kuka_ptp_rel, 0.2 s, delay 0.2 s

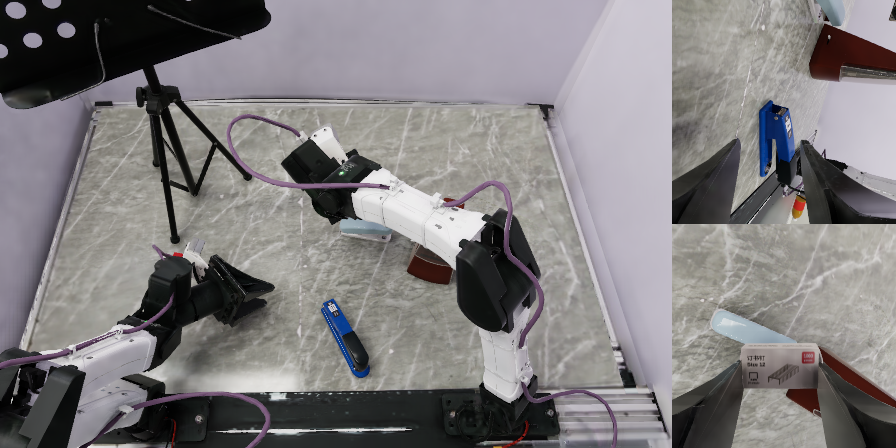R joints 47 113 96 -48 41 11, 375 -61 149, 70 -20 -68, 23 -84 49, 56. L joints -20 64 8 25 26 -72, 213 119 69, 58 -68 -46, 26 -38 89, 47. Camera -183 8 952, 53 -3 -85, -2 -100 2

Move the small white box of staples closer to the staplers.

R: PTP_REL {A1 0.97, A2 -1.58, A3 -3.07, A4 3.30, A5 -3.76, A6 -0.33}
R: GRIP(54.1)
L: PTP_REL {A1 0.08, A2 0.32, A3 -0.05, A4 0.58, A5 0.57, A6 0.03}
L: GRIP(45.6)
